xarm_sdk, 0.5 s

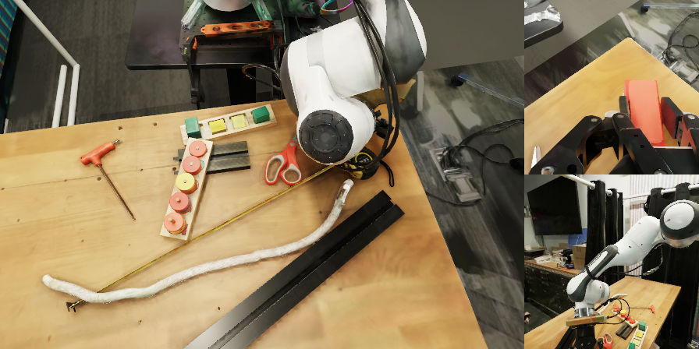R 425 315 65, -63 40 -67, 53 85 0, 31. Camera 864 103 642, -45 0 -89, -2 100 1
arm.set_servo_cartesian([425.5, 314.7, 65.4, -179.6, -48.2, 147.5])
arm.set_gripper_position(331)

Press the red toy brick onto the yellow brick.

arm.set_servo_cartesian([425.4, 314.9, 62.2, -179.8, -48.4, 147.5])
arm.set_gripper_position(56)
